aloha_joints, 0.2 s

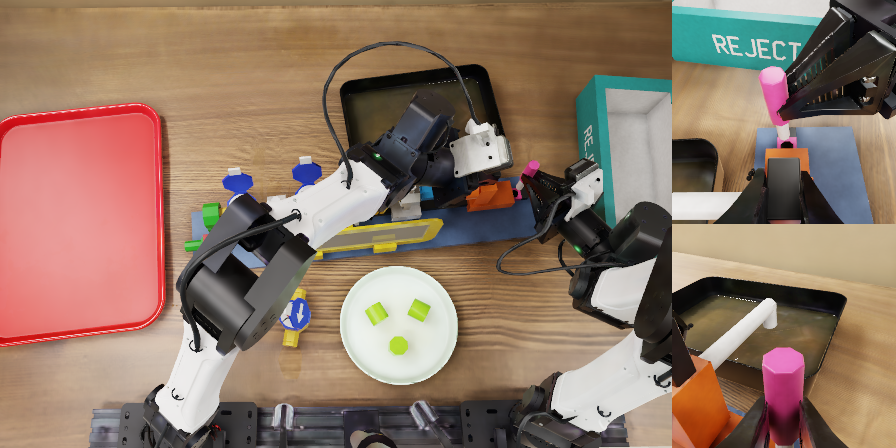R joints -27 108 22 64 -56 -16, 366 -274 92, 83 51 -20, 52 -85 -3, 15. L joints -42 125 86 0 35 26, 359 -199 119, 10 -86 -50, -99 -12 0, 14. Camera 24 35 906, 31 0 -95, -1 -100 0
[-0.736, 2.183, 1.509, 0.008, 0.610, 0.458, 0.15, -0.476, 1.880, 0.390, 1.115, -0.984, -0.278, 0.16]

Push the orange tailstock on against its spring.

[-0.736, 2.183, 1.509, 0.008, 0.610, 0.458, 0.00, -0.473, 1.908, 0.388, 1.141, -0.980, -0.277, 0.00]
